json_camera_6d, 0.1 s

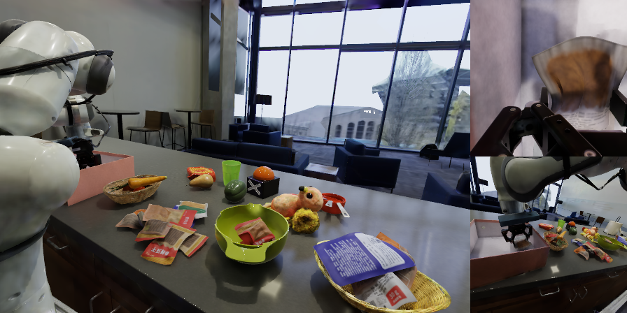R -607 93 959, 17 98 11, -93 12 35, 66. Camera 382, 4 -97 -23
{"arm": {"position": [-0.607, 0.093, 0.959], "rotation": [-0.325, 0.164, -0.931, -0.930, 0.122, 0.346], "gripper": 0.066}}

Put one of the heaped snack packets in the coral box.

{"arm": {"position": [-0.605, 0.105, 0.966], "rotation": [-0.329, 0.208, -0.921, -0.925, 0.125, 0.359], "gripper": 0.065}}
